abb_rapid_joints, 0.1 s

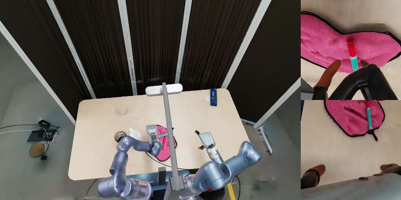R joints 22 -75 -17 -108 -75 96 -32, 311 -285 183, 28 43 -86, 93 9 35, 95, tips -9 77 137, -12 158 142, -21 86 87, -36 86 75, -51 88 65. L joints -88 -117 -27 -67 -18 72 63, 427 4 67, -7 -47 -88, 99 3 -10, 34, tips 26 90 117, 47 121 137, 39 78 83, 51 81 67, 66 79 55. Camera -162 50 1397, 57 -2 -82, -7 -100 -3
T_ROB_R: MoveAbsJ [21.8,-75.0,-17.0,-108.0,-75.1,96.1,-32.5], vmax, fine, tool0;
T_ROB_R: g_MoveTo 94.6;
T_ROB_R: Set_thumb [-8.9,76.6,137.5];
T_ROB_R: Set_index [-12.3,157.6,142.3];
T_ROB_R: Set_middle [-21.5,86.1,87.5];
T_ROB_R: Set_ring [-35.8,86.3,74.8];
T_ROB_R: Set_little [-50.9,87.6,64.8];
T_ROB_L: MoveAbsJ [-88.3,-116.6,-27.1,-66.6,-18.3,71.6,63.0], vmax, fine, tool0;
T_ROB_L: g_MoveTo 34.1;
T_ROB_L: Set_thumb [26.1,90.0,116.9];
T_ROB_L: Set_index [46.5,120.5,136.9];
T_ROB_L: Set_middle [39.5,78.2,83.3];
T_ROB_L: Set_ring [50.9,80.6,66.8];
T_ROB_L: Set_little [65.5,79.0,54.8];

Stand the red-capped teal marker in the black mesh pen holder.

T_ROB_R: g_MoveTo 99.0;
T_ROB_R: Set_thumb [-8.9,76.9,137.3];
T_ROB_R: Set_index [-12.4,157.2,142.4];
T_ROB_L: MoveAbsJ [-89.5,-117.8,-25.4,-64.4,-18.9,70.7,61.2], vmax, fine, tool0;
T_ROB_L: g_MoveTo 32.9;
